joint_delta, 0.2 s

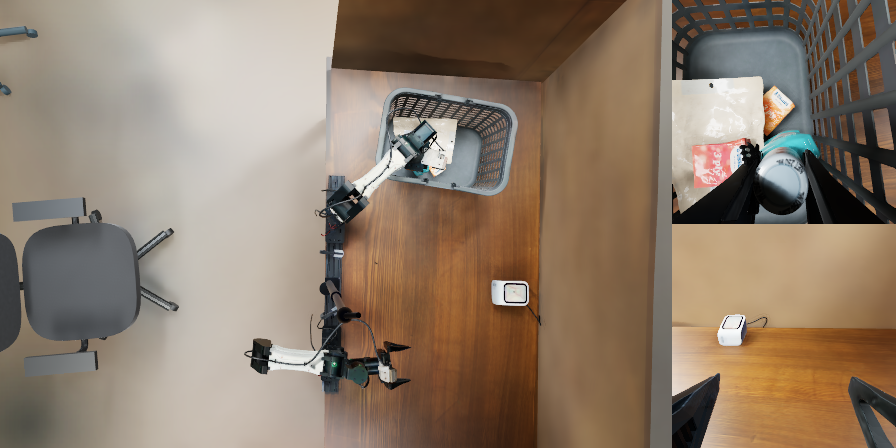R joints -5 2 0 -1 -9 1, 248 -246 185, 100 7 -6, 7 -100 -3, 104. L joints 44 90 74 -56 26 53, 296 440 182, 51 -12 -85, -21 -98 1, 34. Camera -56 186 2009, 3 2 -100, 100 3 3

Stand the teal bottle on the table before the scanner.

L501502527479501501494
